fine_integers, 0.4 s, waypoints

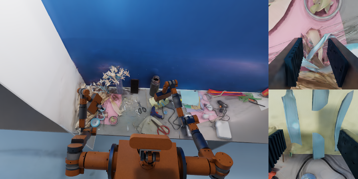R 597 -170 43, 3 1 -100, 44 -90 1, 61. L 441 371 100, -12 -40 -91, -96 29 0, 29. Camera -91 47 1273, 55 3 -84, 5 -100 -1
59667,-17014,4317,-30609,-7009,-530,6090,44063,37139,9957,16523,-22319,3642,2910

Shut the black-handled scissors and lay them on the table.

53463,-5930,6053,-30687,-6288,-750,8763,44141,36918,10067,16567,-22273,3608,2863
